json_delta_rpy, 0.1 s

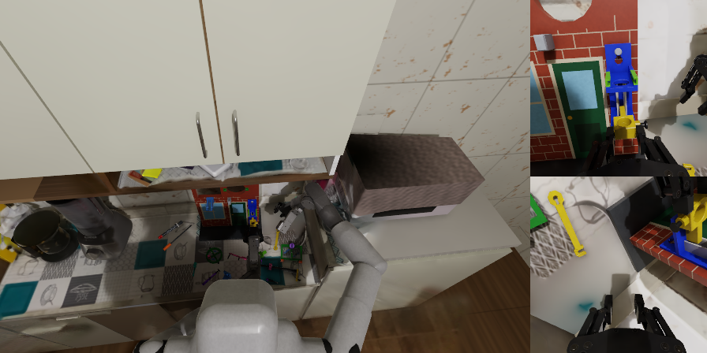R 596 -124 143, 25 44 -86, 34 80 50, 28. L 521 -5 146, 100 3 0, 3 -100 1, 28. Camera -78 -32 1231, 63 -2 -77, -1 -100 2

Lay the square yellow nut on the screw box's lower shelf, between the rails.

{"right": {"grip": 0.39}, "left": {"position": {"x": 3.0, "y": 0.4, "z": -0.3}, "grip": 0.00}}
